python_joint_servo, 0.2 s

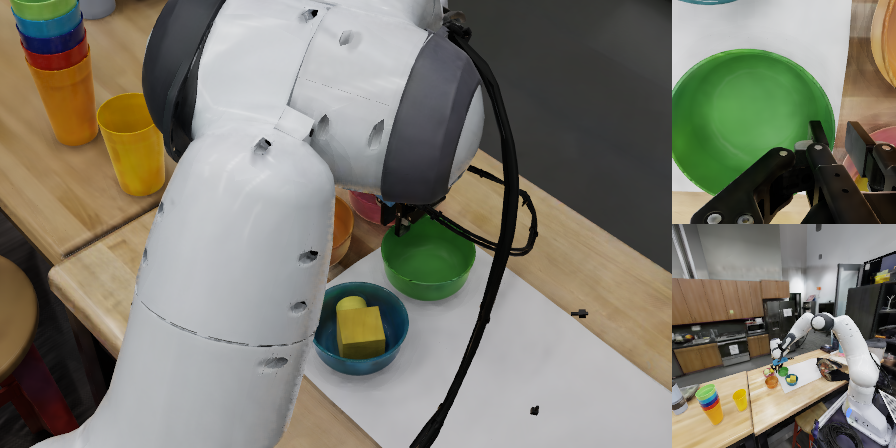R joints 9 30 11 -110 -10 140 36, 590 210 65, -1 0 -100, 18 98 0, 23. Camera -161 -266 965, 56 42 -71, 60 -80 0
arm.servo_j([0.160, 0.532, 0.186, -1.917, -0.168, 2.445, 0.623])
arm.gripper.move(0.023)

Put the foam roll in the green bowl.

arm.servo_j([0.154, 0.503, 0.192, -1.926, -0.160, 2.426, 0.609])
arm.gripper.move(0.022)
